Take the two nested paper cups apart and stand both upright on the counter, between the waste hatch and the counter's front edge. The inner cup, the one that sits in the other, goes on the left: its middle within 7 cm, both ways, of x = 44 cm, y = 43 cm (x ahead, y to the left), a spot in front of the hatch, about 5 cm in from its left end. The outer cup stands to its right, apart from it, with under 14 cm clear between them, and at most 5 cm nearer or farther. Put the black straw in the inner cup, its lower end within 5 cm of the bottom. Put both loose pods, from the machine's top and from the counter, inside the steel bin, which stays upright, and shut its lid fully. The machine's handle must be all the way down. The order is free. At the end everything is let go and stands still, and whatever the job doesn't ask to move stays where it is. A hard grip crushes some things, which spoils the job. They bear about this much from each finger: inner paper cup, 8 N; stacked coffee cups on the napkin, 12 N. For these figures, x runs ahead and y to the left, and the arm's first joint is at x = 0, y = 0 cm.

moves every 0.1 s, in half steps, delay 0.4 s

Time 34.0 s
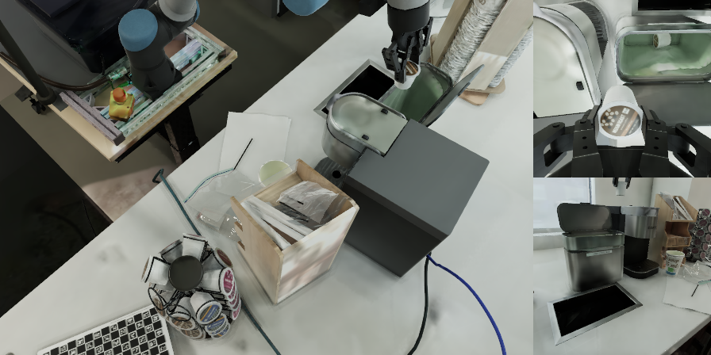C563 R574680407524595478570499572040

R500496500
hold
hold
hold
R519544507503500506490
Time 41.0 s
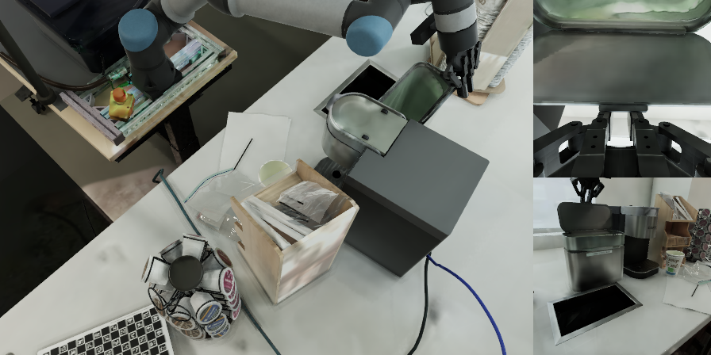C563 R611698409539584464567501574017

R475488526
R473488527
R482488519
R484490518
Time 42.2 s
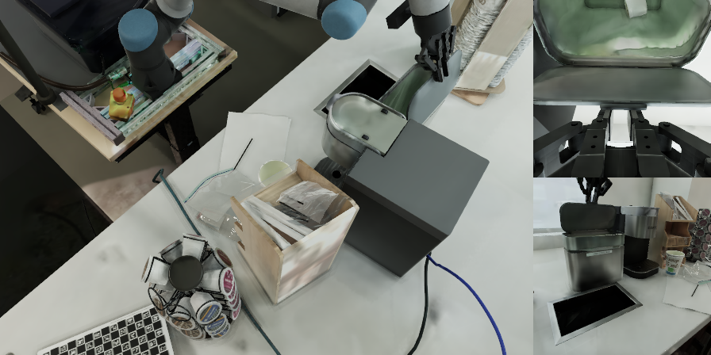C563 R599697420539585464567501574017

R487496515
R487494512
R488494511
R492492510
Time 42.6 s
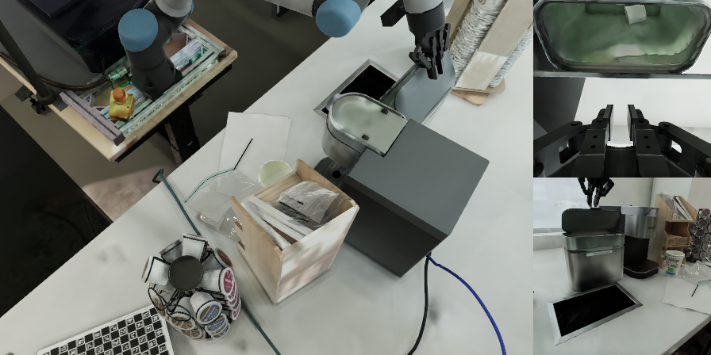C563 R597698422539585464567501574017

R492480510500500497524
R491468511500500497524
R489460512500500497521
R492468510499500499508
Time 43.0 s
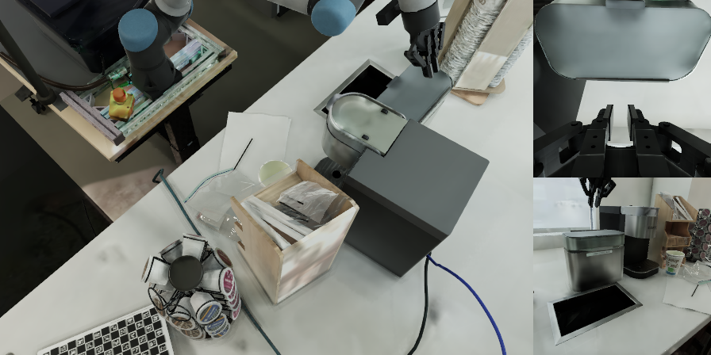C563 R595699424539585464567501574017

R495478507
R496486504
R497488503
R497488503
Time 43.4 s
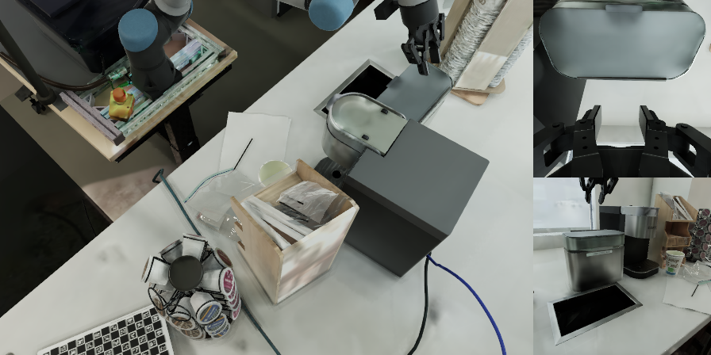C563 R594695425540584464567500574040

R498490504
R499490501
R499492501
R500496500
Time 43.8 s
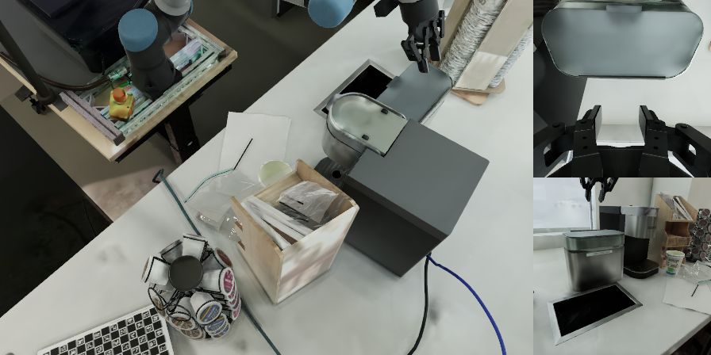C563 R593694425540584464567500574040

hold
hold
hold
R494504500500496503500
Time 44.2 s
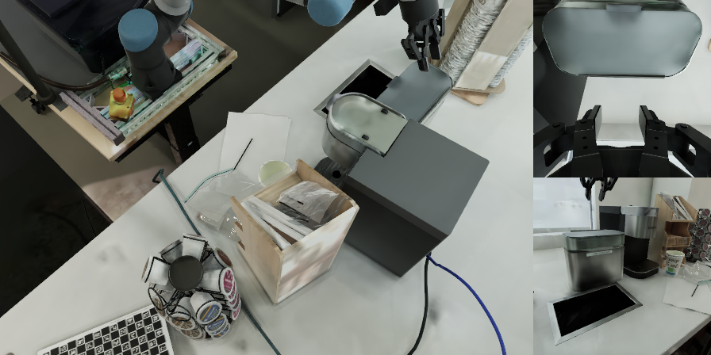C563 R593693425540584463567500574040

R476518497497490508500
R448538496494482517500
R420560495493474525500
R398576498491466532500
R382586501491460535500
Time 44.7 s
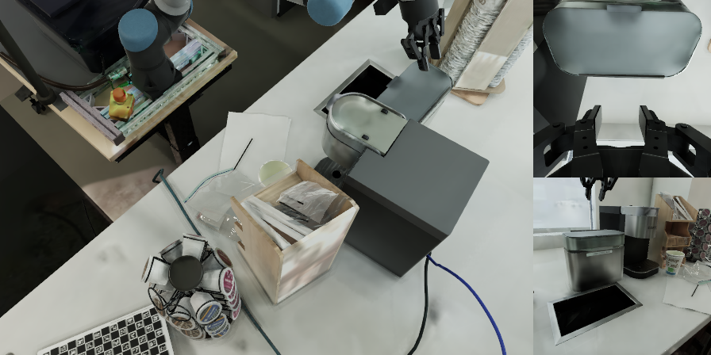C563 R593694426540584464566501575040

R374590506493458536500
R371592512495458534500
R375588516497460532500
R389578520499464528500
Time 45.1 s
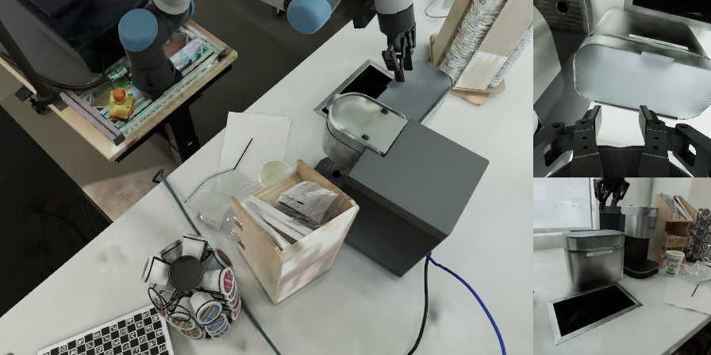C563 R578704425532588466551514585040

R413560517499470523500
R443540511501480513500
R473518503500492506500
R492506500
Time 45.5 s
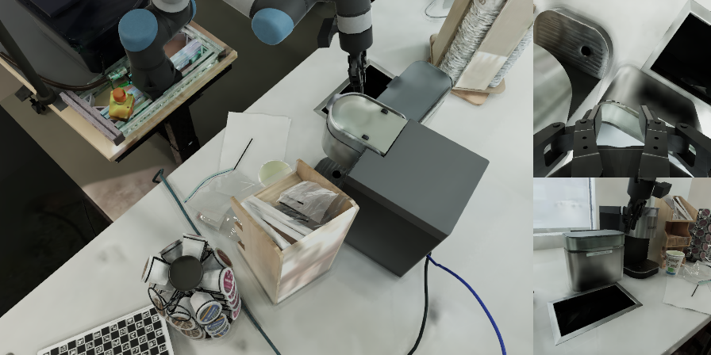C563 R556721428521593470523525594040

hold
hold
hold
R497504497
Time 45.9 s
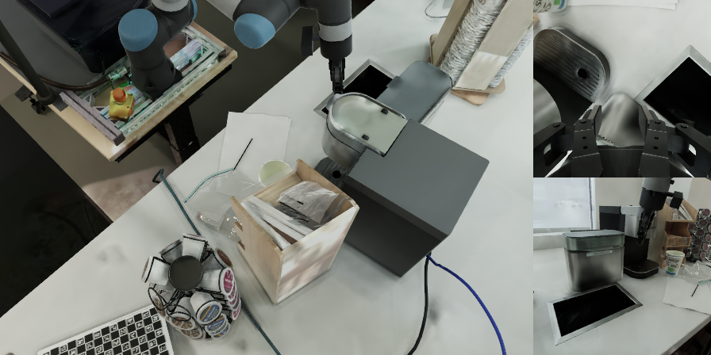C563 R546727430517595472511526596040

R490510495500494503500
R481516491500488506500
R469526487501482510500
R460532482502478511500
R450540481502472514500
R440544479502468514500
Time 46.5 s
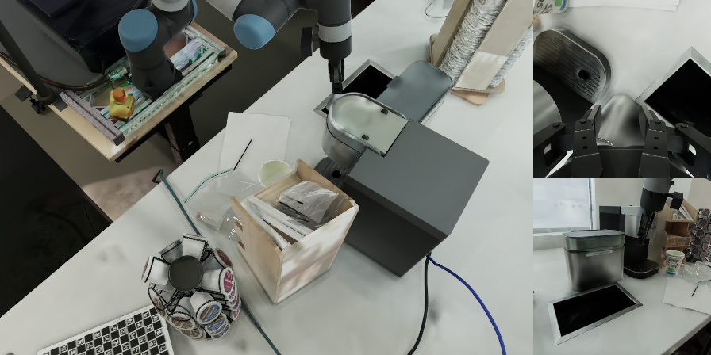C563 R545728429516595473509526596040

R435550478503464516500
R427552479503460516500
R424556482505458517500
R420558486505456517500
